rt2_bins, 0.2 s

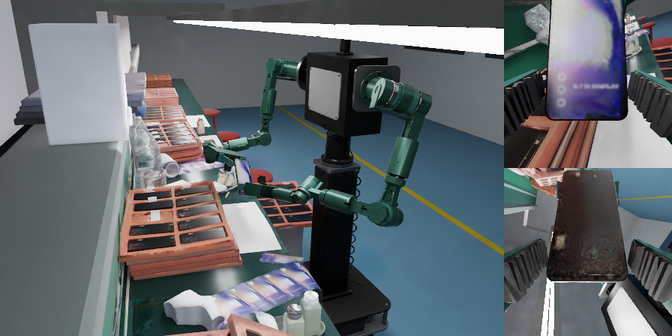R 352 -97 274, -21 98 -4, -91 -21 -35, 76. L 351 6 214, 31 -93 -19, -91 -23 -35, 76. Camera 840 1415 841, -32 -88 -34, -94 34 0

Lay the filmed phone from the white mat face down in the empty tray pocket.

0 128 128 128 128 128 128 63 128 128 128 128 128 128 56
